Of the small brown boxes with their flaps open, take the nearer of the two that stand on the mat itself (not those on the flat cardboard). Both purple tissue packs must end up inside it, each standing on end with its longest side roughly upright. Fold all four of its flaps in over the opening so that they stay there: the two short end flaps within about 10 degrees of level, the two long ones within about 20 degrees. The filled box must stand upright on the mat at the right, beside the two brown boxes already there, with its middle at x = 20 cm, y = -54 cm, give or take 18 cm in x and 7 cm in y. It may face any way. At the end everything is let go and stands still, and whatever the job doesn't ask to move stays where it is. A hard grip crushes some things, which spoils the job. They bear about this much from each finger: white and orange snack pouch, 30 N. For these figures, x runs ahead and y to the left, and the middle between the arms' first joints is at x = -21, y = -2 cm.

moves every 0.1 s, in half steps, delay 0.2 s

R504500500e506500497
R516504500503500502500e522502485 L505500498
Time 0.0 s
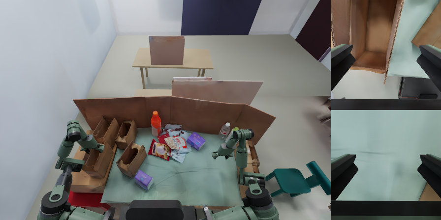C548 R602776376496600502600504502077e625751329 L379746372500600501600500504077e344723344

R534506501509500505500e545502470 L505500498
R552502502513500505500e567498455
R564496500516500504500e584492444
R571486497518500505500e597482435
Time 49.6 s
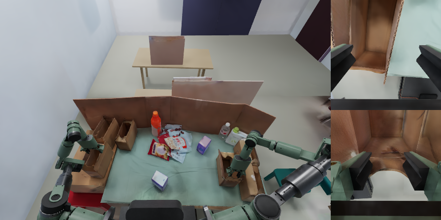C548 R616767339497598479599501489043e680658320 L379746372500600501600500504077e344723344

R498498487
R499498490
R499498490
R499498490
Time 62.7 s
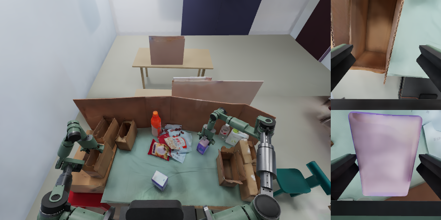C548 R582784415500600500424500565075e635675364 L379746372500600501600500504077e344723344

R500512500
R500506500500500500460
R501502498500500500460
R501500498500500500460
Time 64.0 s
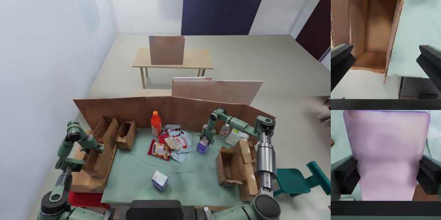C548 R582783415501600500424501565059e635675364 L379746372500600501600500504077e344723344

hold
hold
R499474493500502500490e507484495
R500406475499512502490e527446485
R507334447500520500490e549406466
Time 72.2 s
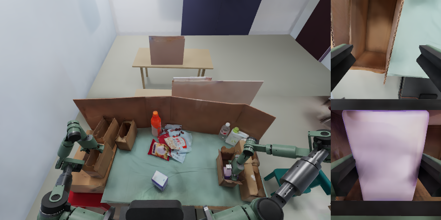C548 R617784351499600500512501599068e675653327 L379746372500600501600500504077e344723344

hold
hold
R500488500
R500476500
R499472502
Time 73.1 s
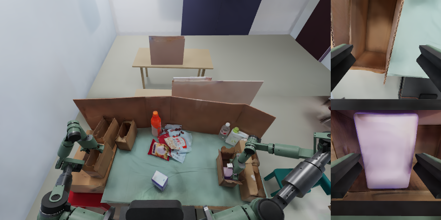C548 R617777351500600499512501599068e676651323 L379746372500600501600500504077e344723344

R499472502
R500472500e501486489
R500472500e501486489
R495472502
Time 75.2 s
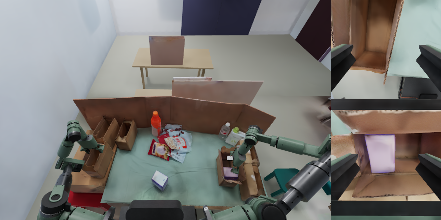C548 R611757356503600501515499599073e673645324 L379746372500600501600500504077e344723344

R412498570507510492500e404492600
R391502567508510493500e386500603
R365510559507508495500e370508603
R345516543505508498500e355518597
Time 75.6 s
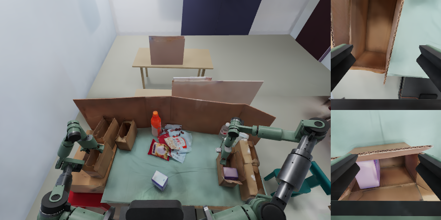C548 R595756371509599505523493597073e655643343 L379746372500600501600500504077e344723344

R326522523505510503500e344526584
R316526499504512505500e339536569
R310530475502510505500e333544555
R306534452499510506500e331550538
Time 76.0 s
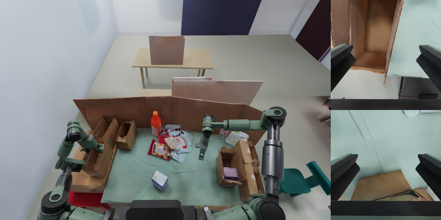C548 R556760379509599510535488593073e620648363 L379746372500600501600500504077e344723344

R315534429496510507500e337554520
R329532412493510508500e350554505
R346530403493510508500e364552492
R364526400492510507500e378548484
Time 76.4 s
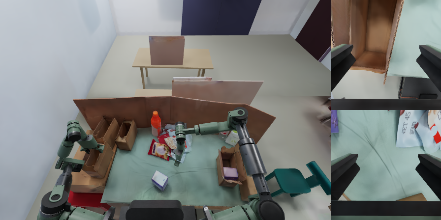C548 R517767365504600507544492589073e587658369 L379746372500600501600500504077e344723344

R385520403491508504500e396542477
R414514417494506503500e421534478
R440510436495504504500e445524483
R465506460e467514488
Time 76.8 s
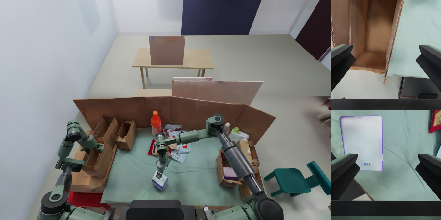C548 R494771348501600502551498586073e566666366 L379746372500600501600500504077e344723344

R487502486e487504495
hold
hold
hold
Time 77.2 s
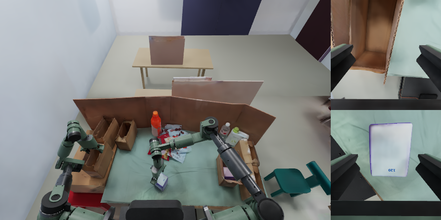C548 R488772341499600500552500586073e560670364 L379746372500600501600500504077e344723344

hold
R501512498498502499500
R503524499
R502528501
R502528501
R502526501
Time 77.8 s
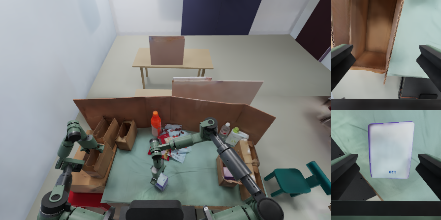C548 R488775341500600499553501585073e559671364 L379746372500600501600500504077e344723344

R502524501
R501522498
R501522498
R500514500
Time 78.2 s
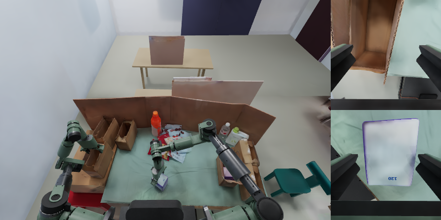C548 R488781341500600499553501585073e559675364 L379746372500600501600500504077e344723344

R498512499
R498514499
R500514500
R500514500e504522500
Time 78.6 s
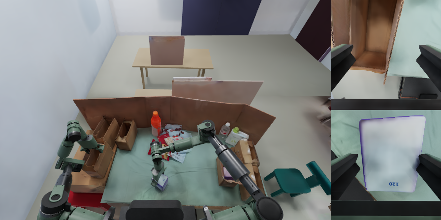C548 R488784341500600499553501585073e559677364 L379746372500600501600500504077e344723344

R500512500e504522500
R500506500500502500460
R500502500500502500460
R500500500500500500460
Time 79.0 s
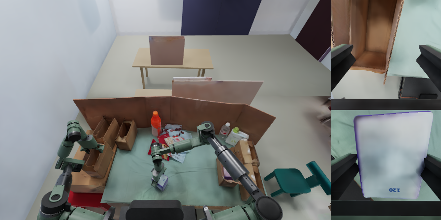C548 R488787341500600499553501585069e559681364 L379746372500600501600500504077e344723344

R500500500500500500460
R500500500500500500460
R500500500500500500460
R500488500
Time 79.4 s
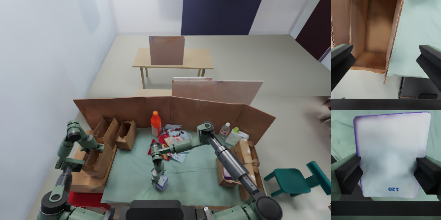C548 R488787341500600499553501585059e559680364 L379746372500600501600500504077e344723344

R500476500
R502474501
R499476502
R499488502
hold
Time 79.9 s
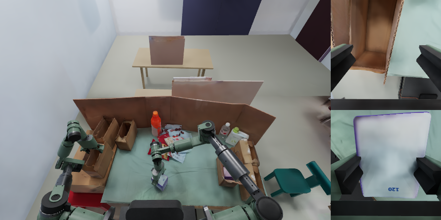C548 R488782341500600499553501585059e559678364 L379746372500600501600500504077e344723344

hold
hold
R509494508e511494504
R536482530501496498490e533482514
R570464556503492495490e563466522
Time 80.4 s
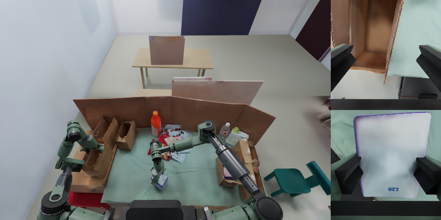C548 R489782342500600499553501585059e562676365 L379746372500600501600500504077e344723344

R602446576502492492490e591450526
R627430584502490492490e617438525
R649418582502488492490e638428516
R663408574499488493490e653424502
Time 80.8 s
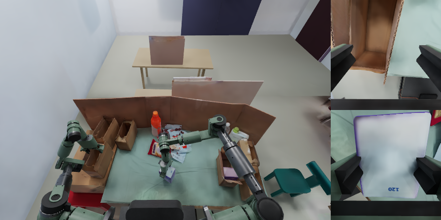C548 R506773354504600501547497588059e576669368 L379746372500600501600500504077e344723344

R667402554498488492490e659426487
R670404537498488495490e662432470
R661410516497488498490e659440455
R646420498497488498490e644450444
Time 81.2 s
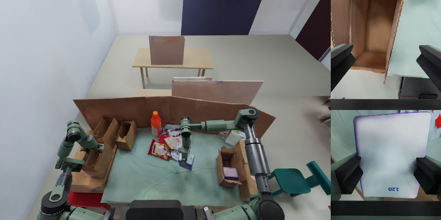C548 R540753367510599501536496593059e607654368 L379746372500600501600500504077e344723344

R625432486496488500490e623462441
R601448479495490502490e602474443
R573464481497494501490e574484455
R542480487e541492473
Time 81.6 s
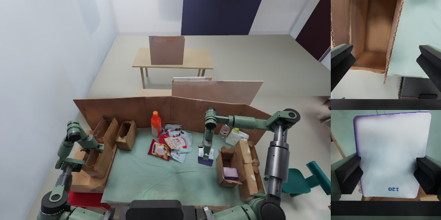C548 R570737365511599498526499597059e635644358 L379746372500600501600500504077e344723344

R515492495e518498489
hold
hold
hold
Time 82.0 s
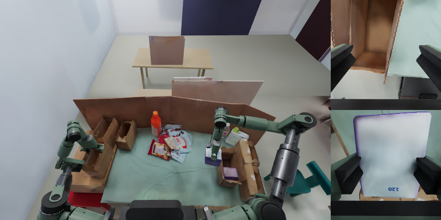C548 R578733363511599498524499597059e645642352 L379746372500600501600500504077e344723344

hold
R509500505500498500490e509502496
R534500517500494500490e529506485
R567500529500492500490e552512470
R593502534501492498490e567516455
R612502534500492496490e572516446
